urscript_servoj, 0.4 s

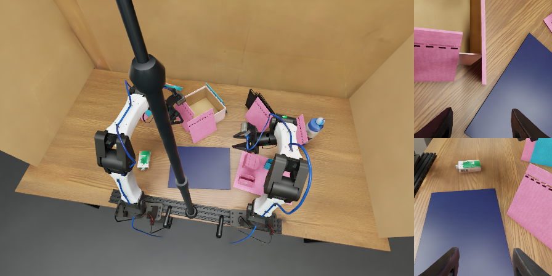R joints -9 95 72 -80 -62 -105, 282 -148 208, 4 89 -46, 100 -5 -1, 46. L joints -6 106 94 -64 33 36, 388 112 192, 14 -57 -81, -75 -59 29, 47. Camera -126 -47 1003, 46 2 -89, 8 -100 1
servoj([-0.1650, 1.6655, 1.2504, -1.4035, -1.0830, -1.8413]) # right
rq_move(133) # right
servoj([-0.1074, 1.8474, 1.6491, -1.1177, 0.5826, 0.6343]) # left
rq_move(131) # left

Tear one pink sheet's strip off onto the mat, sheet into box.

servoj([-0.1439, 1.6670, 1.2804, -1.4197, -1.1260, -1.8494]) # right
servoj([-0.1185, 1.8774, 1.6310, -1.1018, 0.5699, 0.6114]) # left
rq_move(132) # left
